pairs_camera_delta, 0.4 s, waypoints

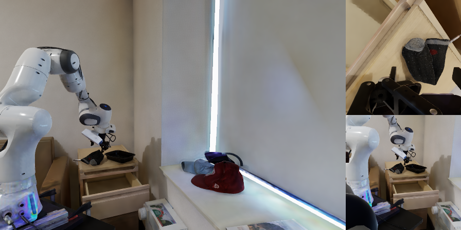R -508 230 1405, -32 81 50, -83 -49 26, 89. Camera 525, 2 -99 -12

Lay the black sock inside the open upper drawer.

position x=-57 y=-27 z=+117 rotation rx=-13.7 ry=-1.1 rz=-19.5 grip=+1
